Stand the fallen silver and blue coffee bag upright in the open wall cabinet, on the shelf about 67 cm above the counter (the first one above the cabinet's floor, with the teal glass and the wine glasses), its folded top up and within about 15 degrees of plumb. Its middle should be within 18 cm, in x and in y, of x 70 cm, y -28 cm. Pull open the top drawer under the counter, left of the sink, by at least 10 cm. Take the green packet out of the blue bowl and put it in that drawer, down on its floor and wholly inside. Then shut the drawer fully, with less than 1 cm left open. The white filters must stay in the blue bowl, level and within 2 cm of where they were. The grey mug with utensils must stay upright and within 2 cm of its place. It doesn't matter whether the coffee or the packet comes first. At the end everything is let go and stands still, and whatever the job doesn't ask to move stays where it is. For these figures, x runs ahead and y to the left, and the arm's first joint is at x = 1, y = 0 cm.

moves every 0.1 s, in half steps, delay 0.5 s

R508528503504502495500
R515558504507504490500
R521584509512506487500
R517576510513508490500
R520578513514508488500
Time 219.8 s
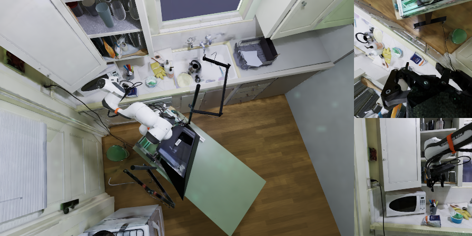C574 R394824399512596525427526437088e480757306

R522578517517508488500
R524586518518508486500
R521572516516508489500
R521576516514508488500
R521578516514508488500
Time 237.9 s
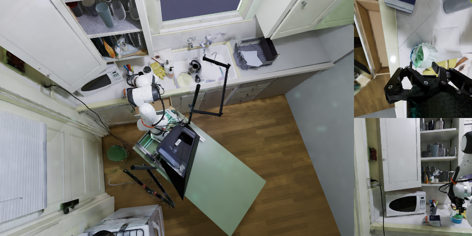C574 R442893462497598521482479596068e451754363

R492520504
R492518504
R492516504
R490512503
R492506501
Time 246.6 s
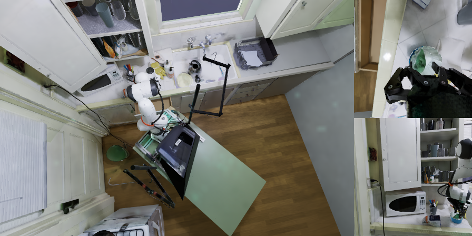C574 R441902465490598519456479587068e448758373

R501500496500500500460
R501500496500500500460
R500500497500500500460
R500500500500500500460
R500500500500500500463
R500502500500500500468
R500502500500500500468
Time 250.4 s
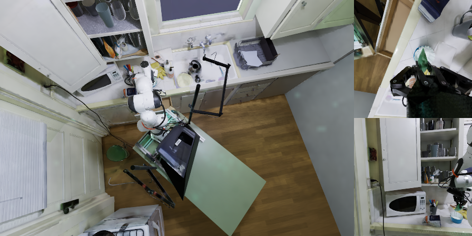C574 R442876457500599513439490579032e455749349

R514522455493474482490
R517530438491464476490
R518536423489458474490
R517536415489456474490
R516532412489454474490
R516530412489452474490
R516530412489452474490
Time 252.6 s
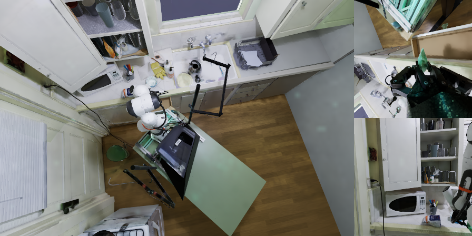C574 R454898419551584515415552500031e452749345

R486620495489484492490
R486626495490486493490
R487602490491492496490
R490604490491496498490
R489606492492498501490
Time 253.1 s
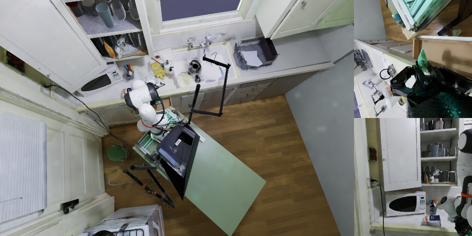C574 R456911417558578521423562482031e446754362

R492608494493498502490
R493594492493498502490
R492588491495500504490
R491580486495500504490
R490572483495500504490
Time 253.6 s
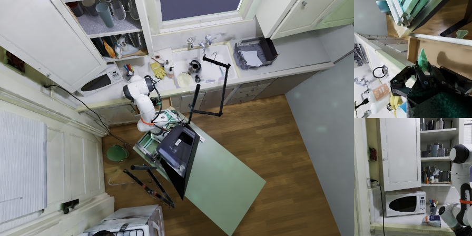C574 R455928417561576523428565476031e439765381

R492564481493500502490
R493556480493500502490
R494548478493500502490
R494542478493500502490
R494540475492500504490
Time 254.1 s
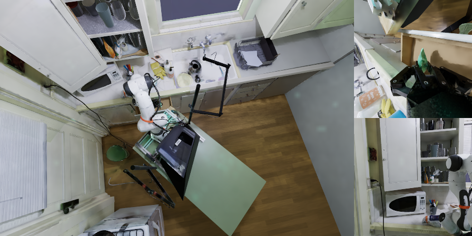C574 R456941419561575524429566476031e435777392

R493538477494500505490
R494538475494500505490
R494532475494502505490
R493526472492502504490
R492522474492502504490
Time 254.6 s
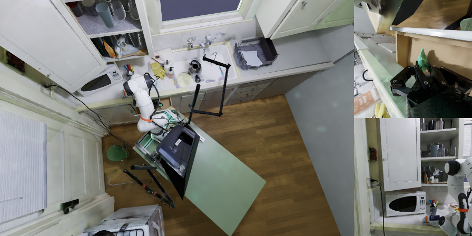C574 R455947420561575524429566475031e433783397

R491518473492502504490
R492516471492502504490
R493516470492502504490
R492516471492502504490
R493512477495502504490
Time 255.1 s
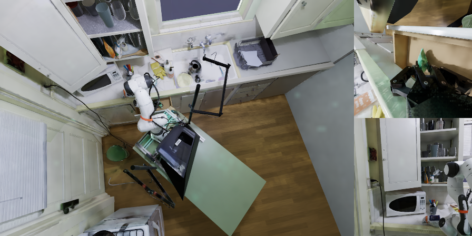C574 R456950420561575524429566475031e433786398

R494506485
R494502488
R494502488
R496502489
R494502491
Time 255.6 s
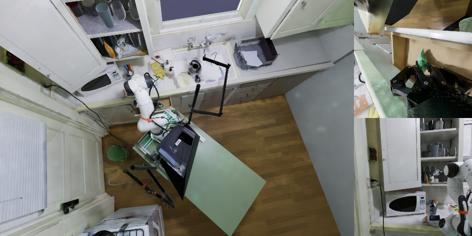C574 R456952418561576523428565474031e432787399

R496502495499500502527
R498500499499500502527
R499500502500498500527
R506496509502498497520
R508494513502498497511
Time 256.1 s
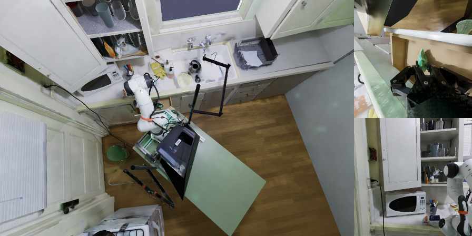C574 R455952418561576522428565474031e432787399

R508492516
R484462508
R463434499
R441410488510496497500
R432388481512492497500
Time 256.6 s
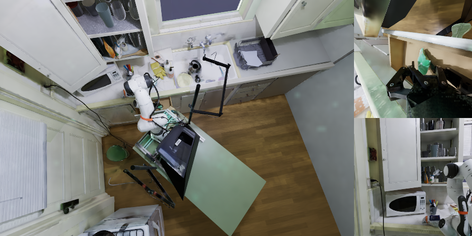C574 R454953416559578521427563473057e432787399

R433382469521486496500
R437384460528486496500
R441388455535486497500
R441392453538486496500
R465414473531490496500
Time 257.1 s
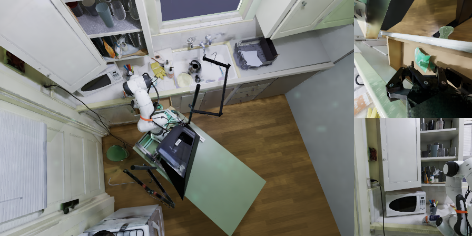C574 R447950413558579520425561475058e430784396

R488436496522492497500
R508454516515496496500
R519466524511500496500
R518472526509500494500
R518474526509500494500
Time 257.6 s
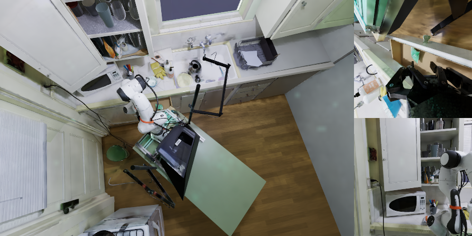C574 R431936402555577534426563478058e425772382

R513478520506500495500
R508484513
R504490505
R502496501
hold
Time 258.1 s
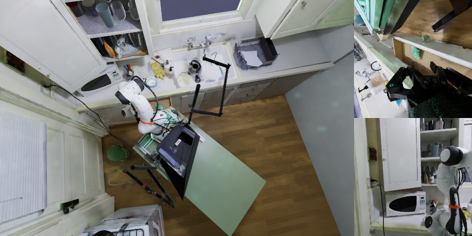C574 R429931401554574539426565480058e424768377

hold
hold
hold
hold
hold
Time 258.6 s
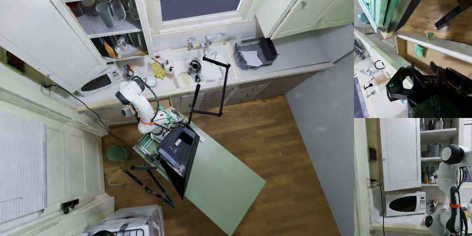C574 R431928403556572541427566482058e425767375

R497502500
R497502500
R497502500
R497502500
R497502500
hold
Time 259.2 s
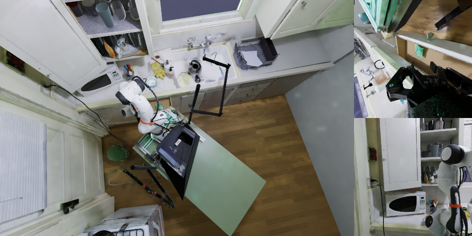C574 R431928403556572541428567481058e425767375

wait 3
R487508475504498501460
R474512448509496502460
R467516425513496502460
R464522408516494505460
R466526402519494504464
R471526405519496504473
R484550432516498502482
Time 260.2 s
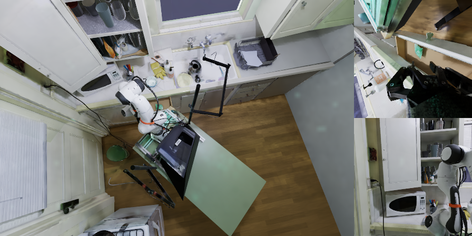C574 R430929402555572542428566481050e424767375

R494574458513500502491
R500592480509500502500
R502604511506502502500
R503608535
R505592544
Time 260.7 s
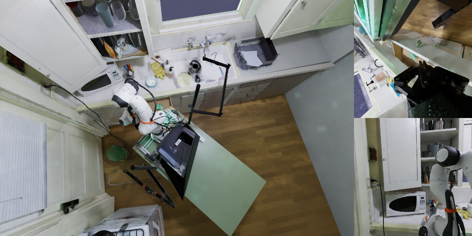C574 R423932387552570550427566483004e414772373

R497566563
R489542577
R483522582505498504500
R478512599504496505500
R476510607502496504500
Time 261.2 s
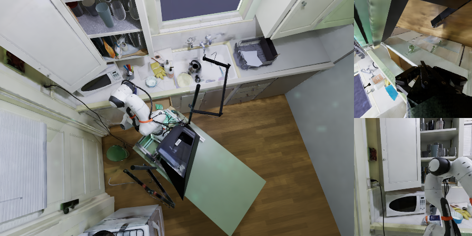C574 R422944385552568552427567485000e404784377

R479510594500496503500
R478508599
R479508594499496504500
R480508590499494504500
R484508568499494504500
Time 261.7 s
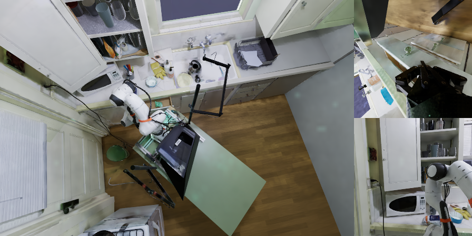C574 R421950395553567552428568487000e403791382

R485506559499494504500
R486506552499494504500
R488506549499494504500
R487506548499494504500
R488506546499494504500
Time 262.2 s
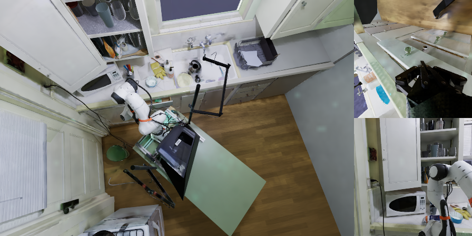C574 R418950410554567552428568488000e407791385

R487506543500494503500
R489506542500494503500
R488508539500494503500
R488508539500496503500
R490508533
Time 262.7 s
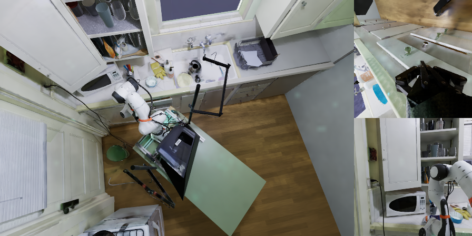C574 R417950416553567552427568487000e408791387

R492508527
R493510522499496504500
R493508522499496504500
R493508522499496504500
R493508522500496503500
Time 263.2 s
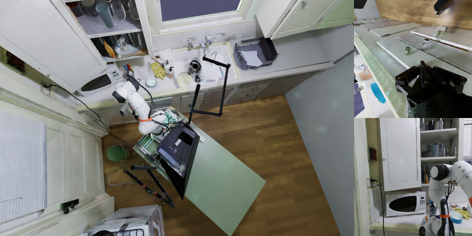C574 R416950420553567552428568487000e409791388

R493508522500494503500
R493506522500494503500
R493506522
R493502522
R493502522
R494502521
R492488494503496500540
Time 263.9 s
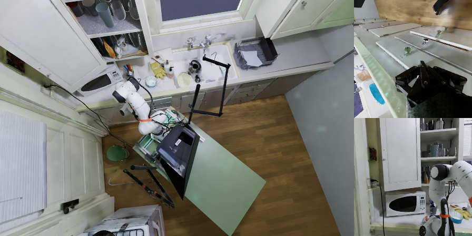C574 R416951420553568551427567486000e409791388

R489474469503496500540
R486460442501496498540
R491458436501496498540
R484430435503484490535
R475406441506470482526
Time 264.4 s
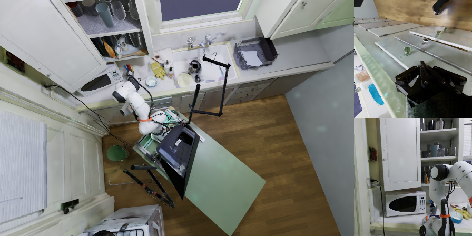C574 R416951420552568551427567486001e409791388

R463386449505458476517
R458376453508452473508
R457374457506450472500
R462374461507450470500
R463378462507452470500
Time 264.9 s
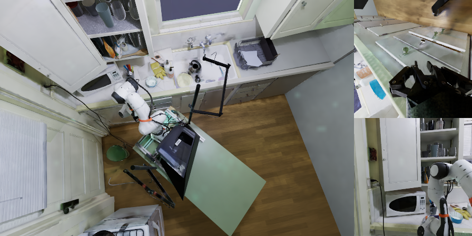C574 R411948415550568553428567481042e408788384

R464380465507452470500
R463388469506450472500
R462396474506450472500
R459406481508450473500
R454414491508448473500
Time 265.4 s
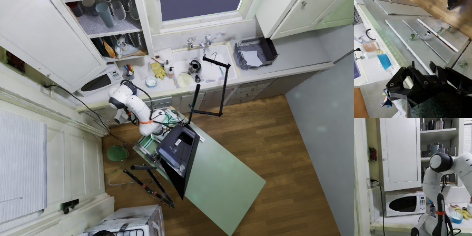C574 R399931410540560569447577464055e407777372

R448426499508446473500
R445434503508446473500
R467452500507462480500
R471458498506464482500
R472464497505466484500
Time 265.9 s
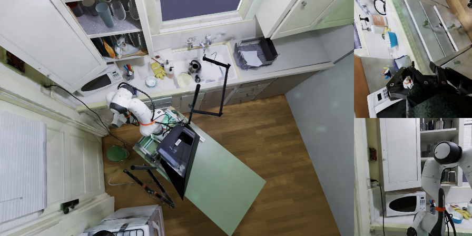C574 R387915406526553581474584453055e411767361

R471466495506466485500
R483472492504474488500
R487476490503478490500
R488478489502480491500
R488480489500480493500
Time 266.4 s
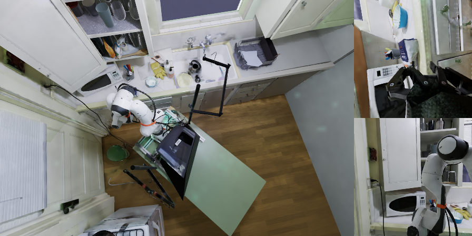C574 R376907409511549587499587451055e414763356

R491482488499482494500
R494486488499484494500
R497486488499484494500
R498488489499484494500
R500490487498486496500
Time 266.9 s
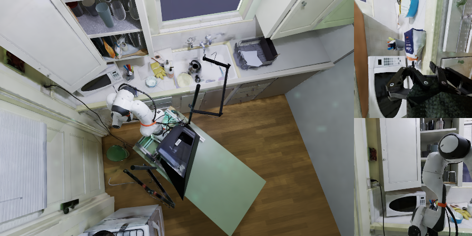C574 R370903411502546589512588454055e416762355

R505492486500490497500
R511492486498494499500
R514494485
R514494485
R514496485
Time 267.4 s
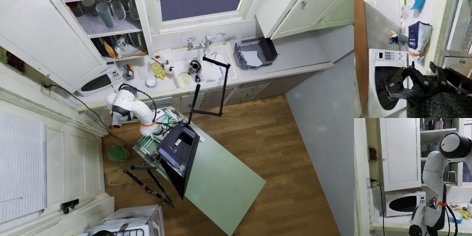C574 R367901411496545589519588457055e417761355

R514496485
R512496487
R507494490
R502496494
R500498497
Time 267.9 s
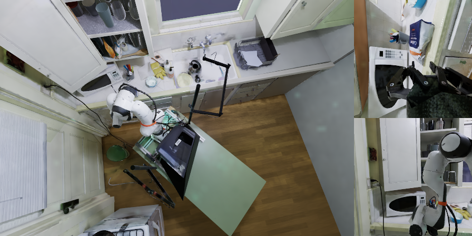C574 R366901411495545589521588457055e417761354

hold
hold
R499504502
R497504500
R498504499
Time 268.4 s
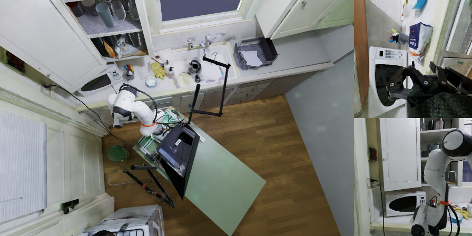C574 R368900409493546589522587457055e419760353

R498504499
R498504499
R498504499
R497504500
R499504502
R499504502
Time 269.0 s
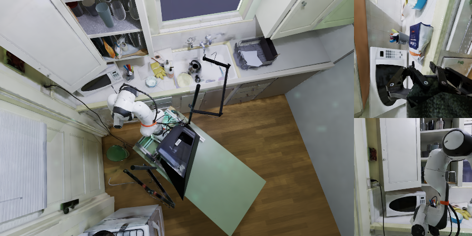C574 R368900409493546589522588457055e419759353

R499504502
R499504502
hold
hold
hold
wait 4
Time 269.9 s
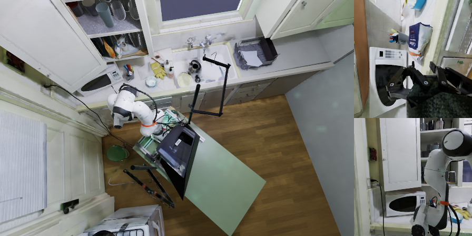C574 R368900409493546589522587457055e419760353

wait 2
R491518521
R482536544
R484534541
R483544552
R481546556
R481536546
R485528546
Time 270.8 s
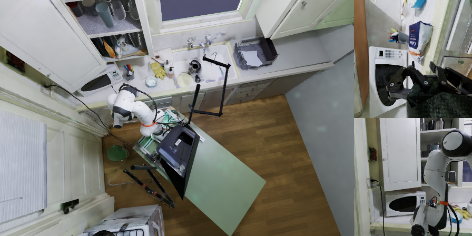C574 R367901410492546589522588457055e418761354

R487520543
R490512543
R493508530
R493506525
R494506521
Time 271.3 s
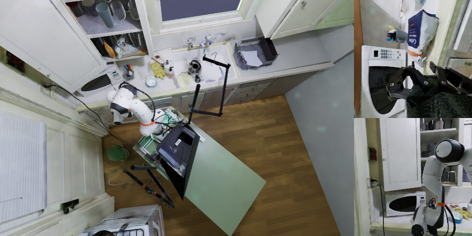C574 R364907420493545589522588457055e413766360

R494506518
R496506519
R497506518
R497506518
R495504516
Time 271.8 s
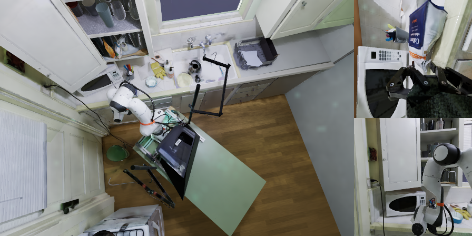C574 R363908427493544589521588458055e412768364

R496504509
R496504505
R497504500
R497504498
R497502498
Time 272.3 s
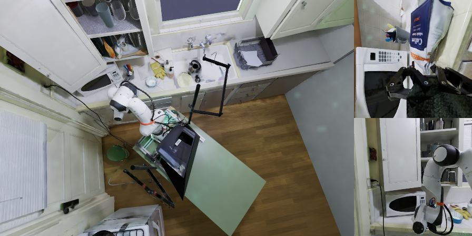C574 R363909431493544589520588458055e412769366

R497502498
hold
hold
hold
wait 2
R498500499498500499460
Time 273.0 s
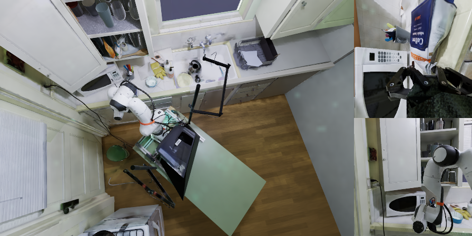C574 R362909432493545589521588458055e412770366

R500500500498500499460
R500500500498500499460
R500498500500500497460
R501498498501500498466
R505502496500500500475
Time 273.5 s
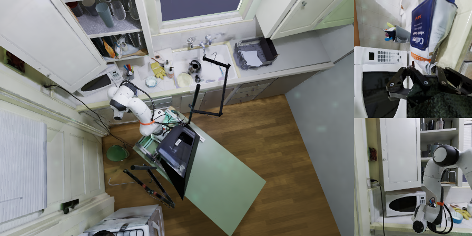C574 R362909432493545589521588457054e412769366

R508504493500502500484
R508504493499502502488
R509504492499502502488
R509504492499502502488
R509504492
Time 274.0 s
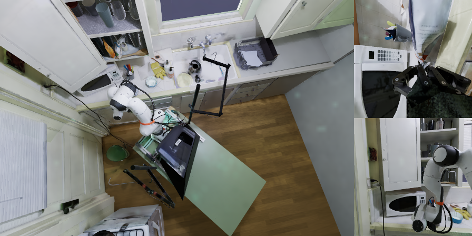C574 R361909433493545589523588457014e412769366

R509504492
R509504492
R508504493
R508456493
R508410493
R508364493500504507490
R507332490500502510490
R509360492504500508492
R514346495506502515493
R517340498506504522493
R517324498506506532493
